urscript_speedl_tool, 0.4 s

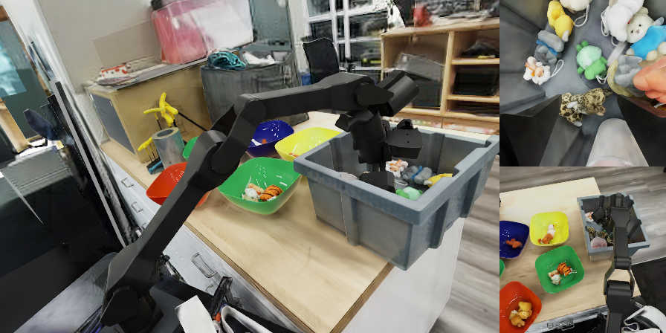R 220 373 529, 31 92 23, -32 33 -89, 70. Camera 465, -10 47 88, 98 21 0

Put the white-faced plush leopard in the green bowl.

speedl(in_tool([-0.010, 0.004, 0.011, -0.02, -0.02, -0.05]), a=5)
rq_move(46)
